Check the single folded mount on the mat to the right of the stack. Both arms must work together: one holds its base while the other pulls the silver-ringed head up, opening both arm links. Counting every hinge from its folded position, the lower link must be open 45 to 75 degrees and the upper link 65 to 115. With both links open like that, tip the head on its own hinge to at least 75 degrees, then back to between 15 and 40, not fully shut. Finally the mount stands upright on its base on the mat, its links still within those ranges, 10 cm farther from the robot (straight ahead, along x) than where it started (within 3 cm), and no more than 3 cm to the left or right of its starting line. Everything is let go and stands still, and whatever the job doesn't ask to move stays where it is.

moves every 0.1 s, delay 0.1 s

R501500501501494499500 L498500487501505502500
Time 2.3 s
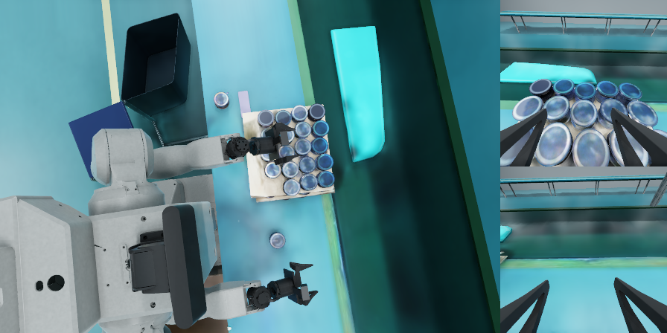C583 R561774182591537517517503402089e403761159 L544755300592535515516501401089e390763272

R501500500502489498500 L497498472503511504500
R501502499501481498500 L493499452505519508500
R502502497501477497500 L490500443507524510500
R503501500502473496500 L489500439508526510500
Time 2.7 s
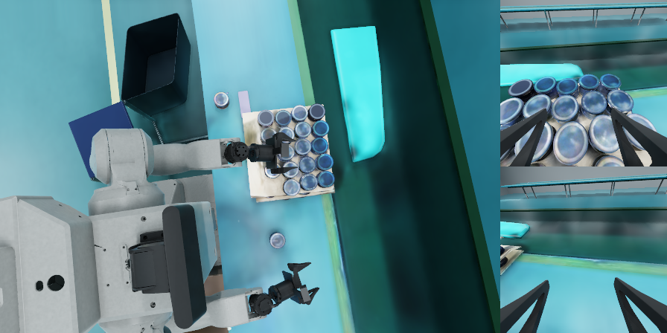C583 R560775185585534540540508409089e407761148 L541756283590544496493506400089e389762281

R504501498502473496500 L489501441509525510500
R504502498502472496500 L491501441509526510500
R504501498502472496500 L493500444508526509500
R505501497502473496500 L493503449509525509500
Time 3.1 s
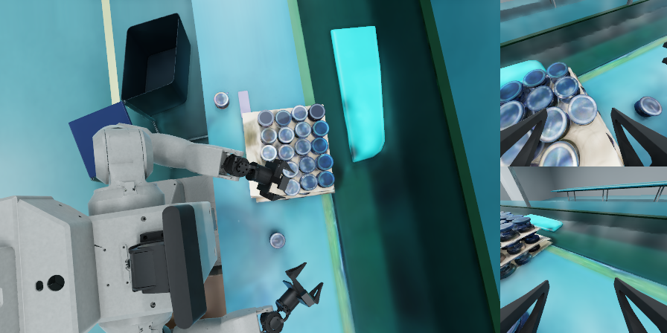C583 R560776186564527572572510431089e419759128 L536759258575559470456511411089e393762296

R506501497502474496500 L494505451509525509500
R507501497502474496500 L493511447508524511500e528523425
R505501500503474496500 L488517431507531516500e541520447
R507500498503475495500 L489522431509534517500e555517479
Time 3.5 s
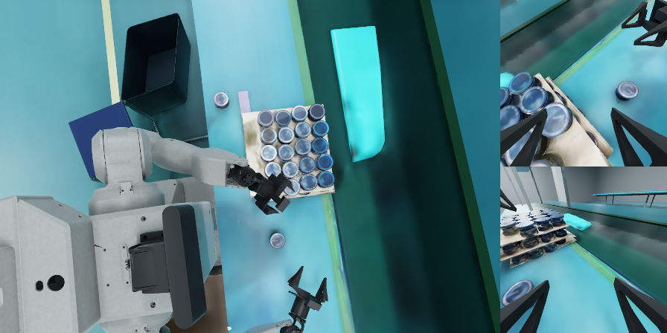C583 R561777187533520592593508465089e437757115 L532763244561567458434513426089e403766293

R508499498503476495500 L492524436510536516500e567514501
R508499498503476496500 L493530443511537516500e570510513
R508498498503475496500 L495534454511535514500e570506517
R508498498503477496500 L498540467510529511500e554503511
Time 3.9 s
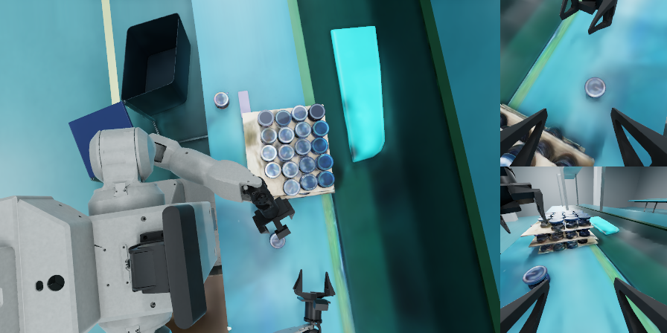C583 R561778188499515599600505500089e456755112 L529771224530579446410505457089e418770290

R508498498503478496500e550493501 L501543476509522509500e538502504
R508497499502484496500e540490497 L505532489505509504500
R507497497501489497500 L504520497
R505497496500495498500 L499510496
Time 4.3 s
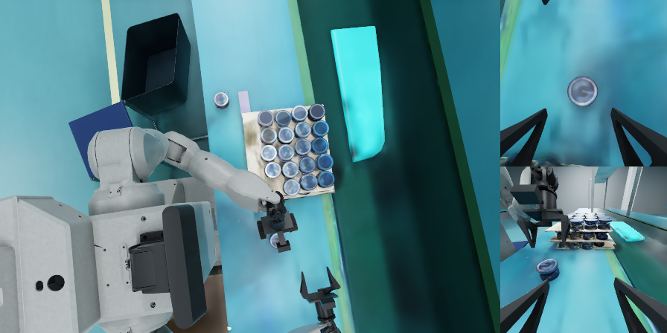C583 R562778188475512596597501525089e470753112 L530785218513585450403501476089e429770291

R503498498e505496496 L497503496e494501492
R499501499e501496495 L499499498e497501494
R498502498 L500498498
L499498498
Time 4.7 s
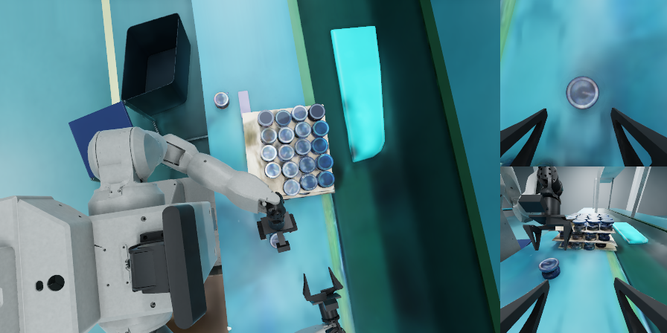C583 R563777188474512596596501526089e473752111 L529787218513585449403500476089e428771289

L499498499
L500498499
hold
hold
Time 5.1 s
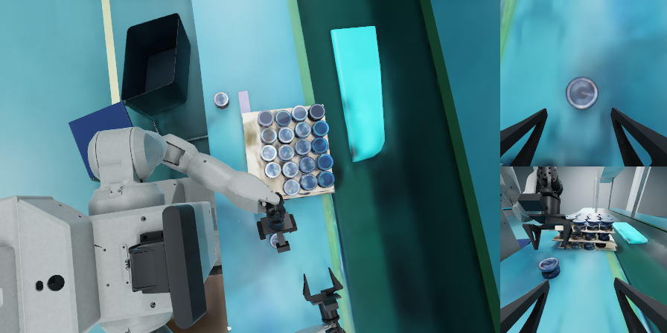C583 R563777187474512596596500526089e473752111 L529787218513585449403500476089e427771288

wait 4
L500508493
L500514487499500499500
L500515485e490502478
L497514487e490501478
L498512489
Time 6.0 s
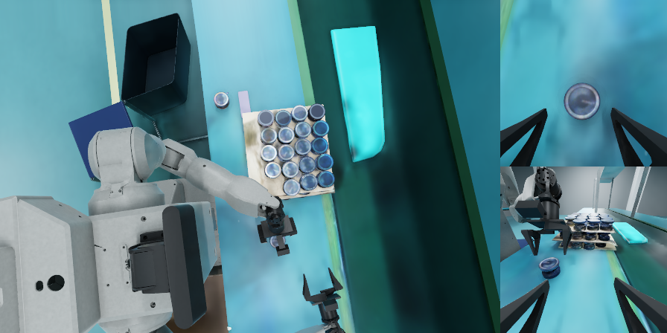C583 R563777187474512596596500526089e473752111 L529791213513585448403501476089e426771284

L501510494
L502509497
L501505498e496500488
L501504497500500500492e495500485
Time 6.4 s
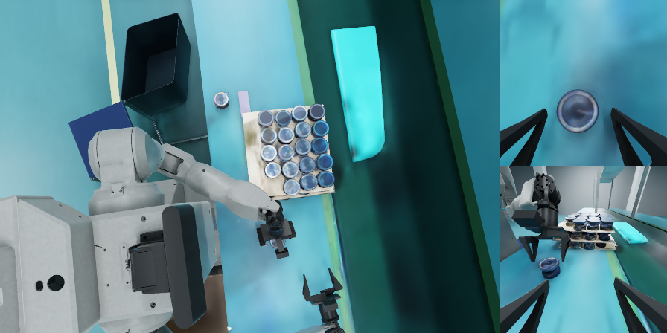C583 R563777187474512596596500526089e473752111 L530794211514585449403501476089e424771279

L500506494499499501492
L499508495499500501495
L499508496
L500505498500500500460
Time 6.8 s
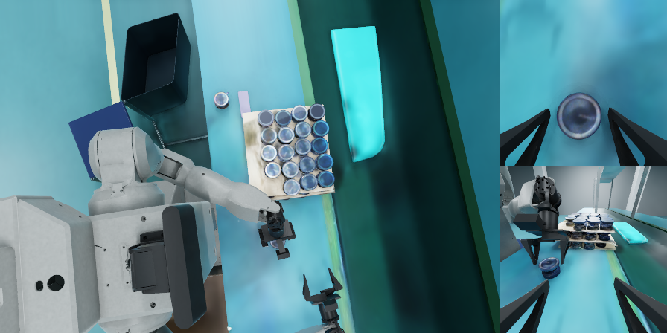C583 R563777187474512596596500526089e473752111 L530796210513585448403501476081e423771276

L500502499500500500460e497500494
L500500499500500500460e497500494
L499500498500500500460
L499501499500500500460
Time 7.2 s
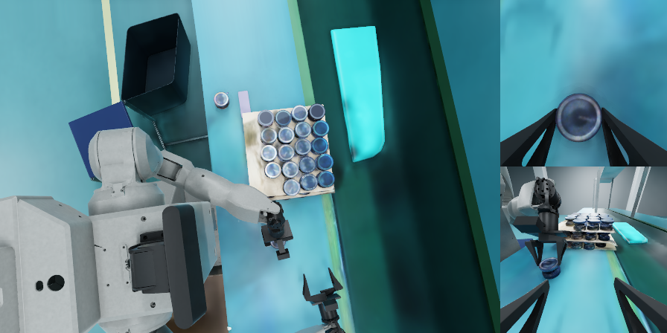C583 R563777187474512596596500526089e473752111 L530797210514585449403501476061e423771274

L499501499500500500460
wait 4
R499500504 L501492500499500500490
R498501508 L502483501
R496502514 L510469502495500499490
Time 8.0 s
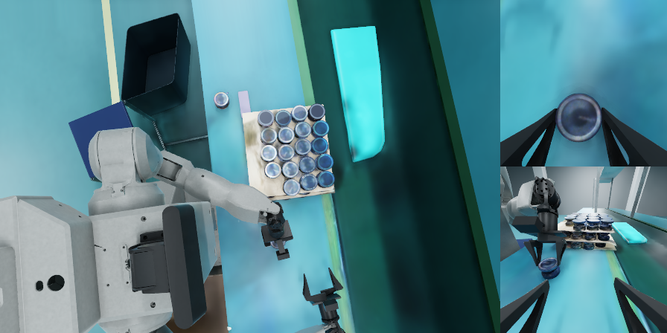C583 R563777188475512596597500525089e473752111 L529795209512584448403499476061e424771274

R494502518e503495493 L521459505491500496490
R493503520e504493492 L538458509489499495490
R494502518 L546462509490500495490
R500498512 L546470507491500496490
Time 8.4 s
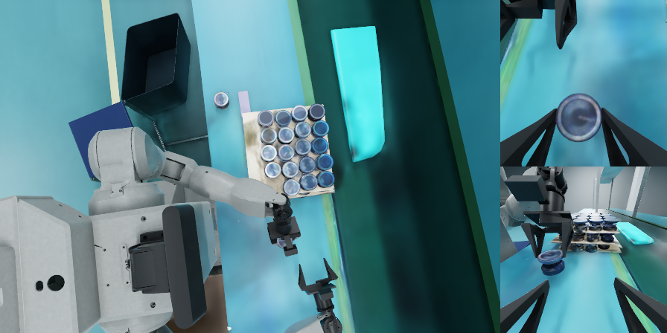C583 R559780196474511596596502526089e473751110 L540781213516576437403500475061e431772274

R500498514 L544477507493500497490e541498509
R498499512 L532486505495500498490e532498515
R499500509e505496496 L524491507498501498490
R499500507e505496496 L513495505
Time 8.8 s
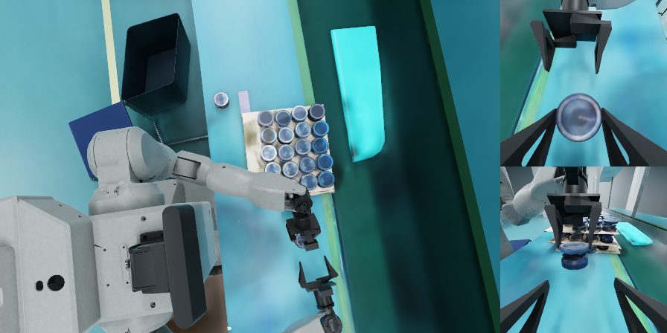C583 R559780200475512596597501525089e473751110 L554775215518571432403501475061e443771274

R501498502 L504497501
R504496497 L501498500
R503497498 L501497500
L501497499
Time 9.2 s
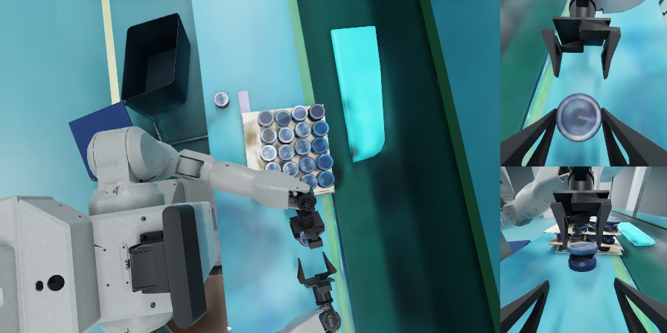C583 R559780201474512596597501526089e474751110 L555775215518571432403500475061e445771275

L500498499
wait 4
R496503513502500501500
R493505523504500501500
R492505525504500501500
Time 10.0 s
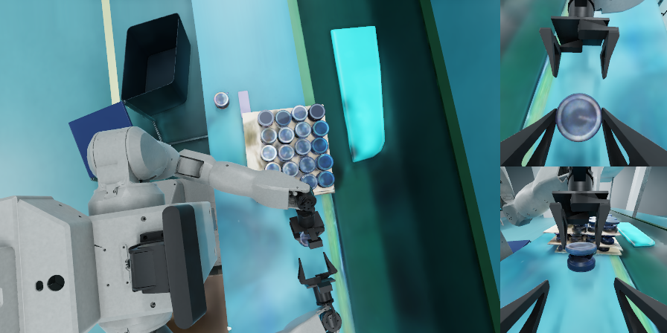C583 R559779203475511596597500526089e474752111 L555775215518570431403500475061e445771275

R492505525503500501500
R495503518
R497501513
R497501511
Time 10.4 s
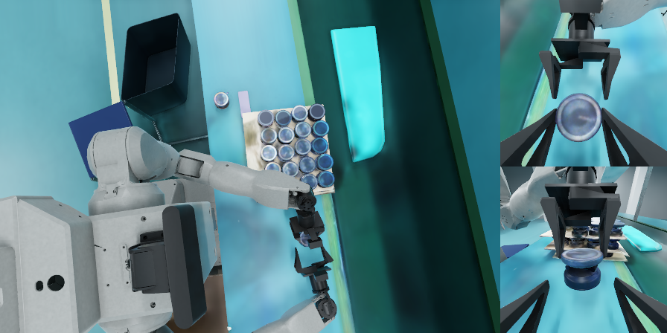C583 R556781211474508596597501526089e473754115 L555775215518570431403500475061e445771275

R498501507
R498501507500500500492
R498501508500500501492
R498501509
